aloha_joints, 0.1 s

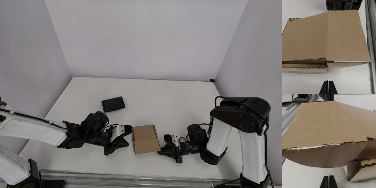R joints 42 118 18 72 -46 -19, 166 -90 26, -1 94 -33, 100 0 -3, 0. L joints -55 85 31 15 18 14, 168 67 80, 16 -77 -61, -98 -20 0, 0. Camera -172 1 675, 75 1 -66, 2 -100 1
[-0.964, 1.492, 0.534, 0.260, 0.312, 0.248, 0.00, 0.730, 2.053, 0.314, 1.254, -0.796, -0.331, 0.00]

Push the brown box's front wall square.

[-0.850, 1.424, 0.633, -0.015, 0.400, 0.329, 0.00, 0.727, 2.053, 0.350, 1.243, -0.771, -0.322, 0.00]
